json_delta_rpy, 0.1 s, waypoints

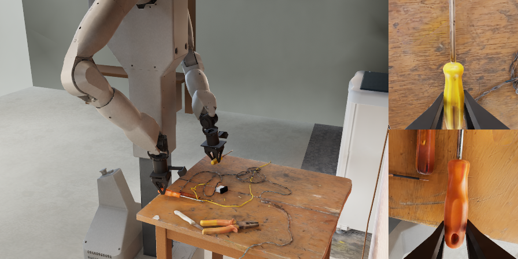R 152 -274 35, 8 1 -100, 11 -99 -1, 24. L 288 52 54, 14 14 -98, 96 -26 10, 23. Base. Camera 778 -1748 886, -30 89 -34, 95 32 0

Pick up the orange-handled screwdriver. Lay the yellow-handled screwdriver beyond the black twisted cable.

{"right": {"position": {"x": -14.0, "y": -0.5, "z": 12.8}, "grip": 0.01}, "left": {"position": {"x": 3.6, "y": 2.9, "z": 8.6}, "rotation": {"roll": 0.3, "pitch": -0.6, "yaw": 0.1}, "grip": 0.00}, "base": {"forward": -0.4, "left": -0.6, "turn_left": 0.0}}
